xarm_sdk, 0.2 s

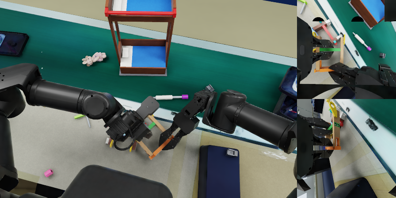R 282 -67 75, -59 40 -70, -56 -83 0, 14. L 322 17 72, 21 -14 -97, -55 -83 0, 14. Camera 126 -43 881, 38 10 -92, 25 -97 0
right.set_servo_cartesian([282.0, -67.5, 74.5, -179.8, 45.7, -33.9])
right.set_gripper_position(111)
left.set_servo_cartesian([321.5, 17.2, 72.4, 179.9, -14.9, -33.7])
left.set_gripper_position(110)

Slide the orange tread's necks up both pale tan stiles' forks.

right.set_servo_cartesian([285.4, -61.3, 74.6, -179.7, 45.6, -33.6])
right.set_gripper_position(0)
left.set_servo_cartesian([320.8, 16.1, 72.5, 179.7, -14.9, -33.6])
left.set_gripper_position(0)
